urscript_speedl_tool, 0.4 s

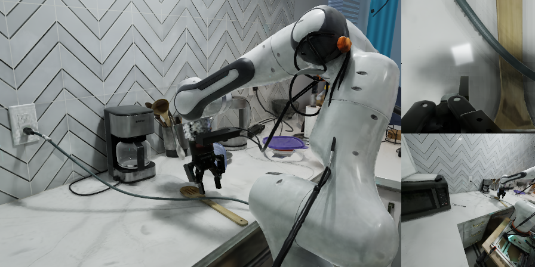R 31 439 949, 21 95 -24, -81 3 -58, 60. Camera 483, 0 26 96, 100 0 0

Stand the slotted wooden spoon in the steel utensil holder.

speedl(in_tool([0.000, 0.000, 0.000, -0.01, -0.01, 0.00]), a=5)
rq_move(79)
